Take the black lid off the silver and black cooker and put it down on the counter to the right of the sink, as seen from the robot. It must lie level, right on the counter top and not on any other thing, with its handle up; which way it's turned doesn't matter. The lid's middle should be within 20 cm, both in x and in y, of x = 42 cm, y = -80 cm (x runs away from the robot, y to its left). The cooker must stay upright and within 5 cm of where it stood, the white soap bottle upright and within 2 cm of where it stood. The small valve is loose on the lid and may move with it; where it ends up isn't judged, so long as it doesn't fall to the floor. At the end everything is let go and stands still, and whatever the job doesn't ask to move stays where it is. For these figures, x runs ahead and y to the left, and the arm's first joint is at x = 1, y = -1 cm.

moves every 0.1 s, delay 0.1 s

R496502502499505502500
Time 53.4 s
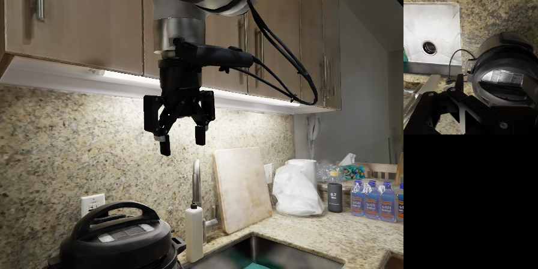C500 R488505369501597524429517432078e591449292

R493504503498510504500
R488507506496516507500
R483508508495521509500
R480509510494524511500
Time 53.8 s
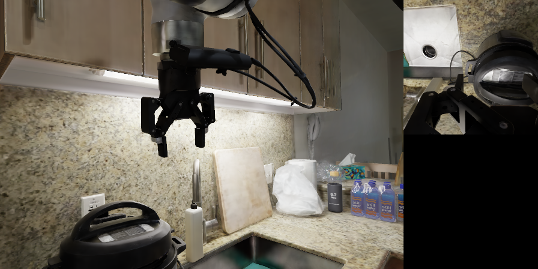C500 R487507370500598522421513440078e589449293

R479509511494525511500
R478509511494525511500
R478508510495525511500
R478507510495525511500
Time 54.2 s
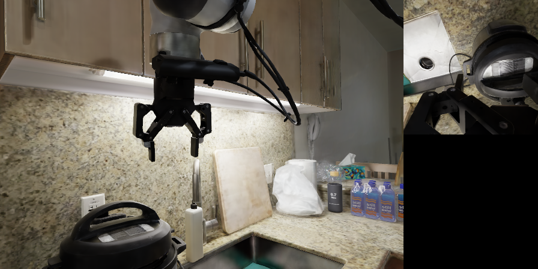C500 R482510373495598517408502461078e586447295

R478507510495526511500
R478507510495526511500
R479508510494526511500
R479509509494525511500
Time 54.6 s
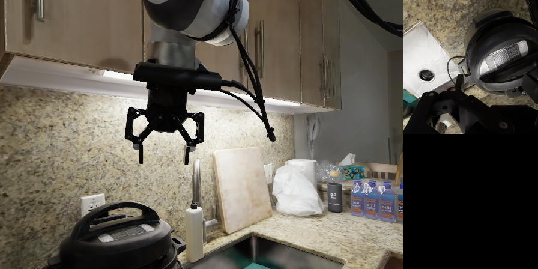C500 R476513375489598514402491485078e582447297

R480509510494525511500
R480510510495526511500
R480510510495526511500
R480510509495526511500
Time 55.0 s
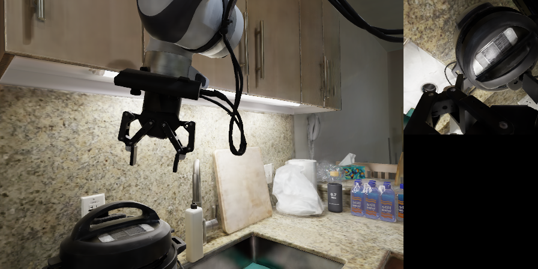C500 R470515378482598512402481509078e579446298

R481510509494526511500
R481510509494526511500
R482510510494526511500
R482510510495526511500
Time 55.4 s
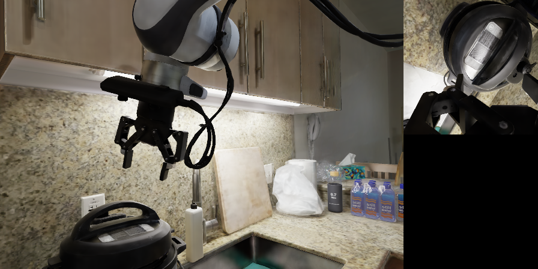C500 R466518380476596512409473531078e577446299

R482510510495526511500
R487507507496519508500
R488506507496517508500
R488505507496516507500
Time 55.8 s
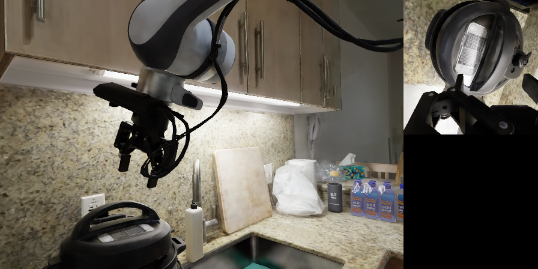C500 R461521382470594514421467552078e575445300

R488505507497516507500
R491504506498513506500
R492504505498512506500
R492504505497512506500
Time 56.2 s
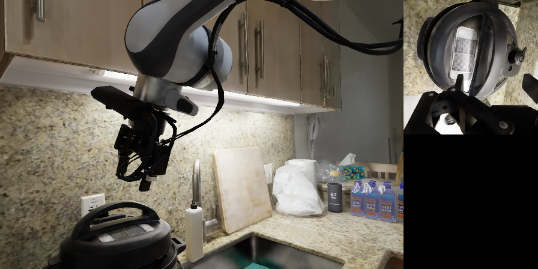C500 R458522384467593515430465562078e573445301

R492504505497513506500
R491504506497513506500
R492503505498511505500
R495502504498507504500
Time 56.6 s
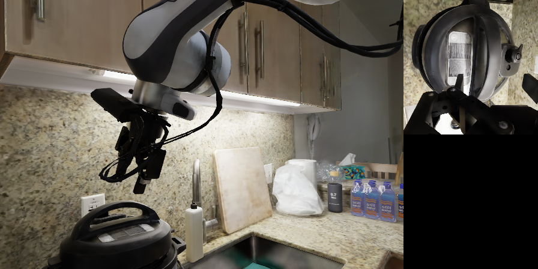C500 R456523385465592517438464570078e572445301

R497501503499505503500
R498500503499504502500
R498500502500503502500
R498500502500503502500
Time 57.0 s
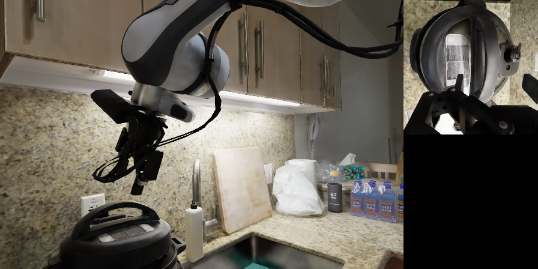C500 R456523385465592517441464572078e572445301

hold
hold
hold
hold
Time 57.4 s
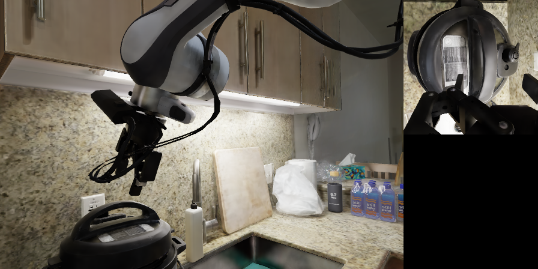C500 R455524386464591518443463573078e571445301

hold
hold
R495508502500499500500
R490516504501498499500
R485525507501497499500
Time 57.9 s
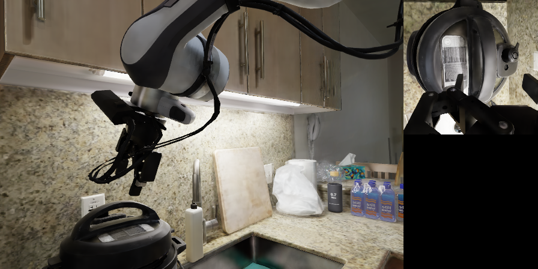C500 R454524386463591518443462573078e570445302

R482530509501497499500
R483530510501497499500
R486527510501497498500
R490520509501498498500
